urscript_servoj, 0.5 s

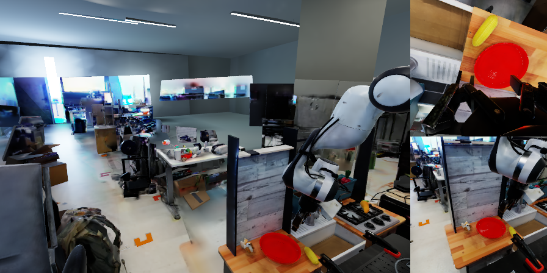R joints 11 43 -4 -121 67 174 -78, 561 11 238, 22 10 -97, -34 94 2, 72. Camera 12 705 841, 89 -38 -23, -39 -92 0
servoj([0.1911, 0.7532, -0.0618, -2.1090, 1.1736, 3.0337, -1.3545])
rq_move(45)

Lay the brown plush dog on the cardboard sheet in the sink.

servoj([0.3911, 0.9417, -0.0005, -1.8819, 1.2081, 3.1659, -1.1911])
rq_move(47)
